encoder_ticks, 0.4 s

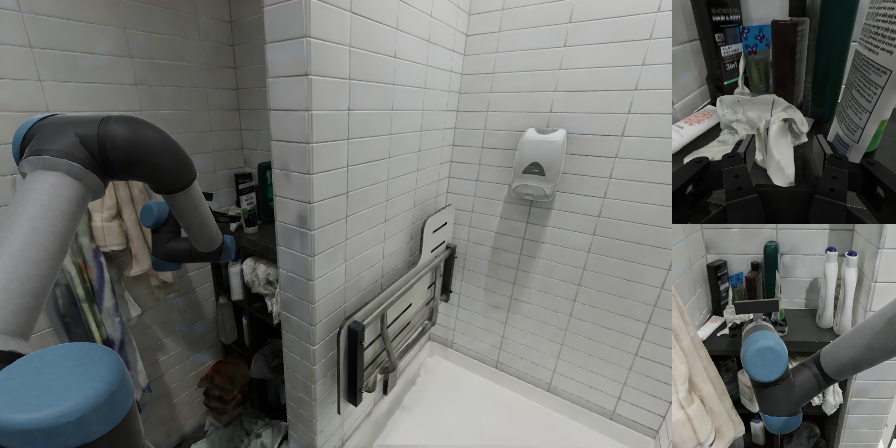R joints -147 -37 89 -211 -121 11, 677 453 172, 95 1 -31, 1 -100 0, 51. Camera -98 -383 536, 83 45 -34, 48 -88 0
378,1623,3060,-347,675,2174,51

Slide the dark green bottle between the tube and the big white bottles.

389,1573,3080,-315,660,2181,52
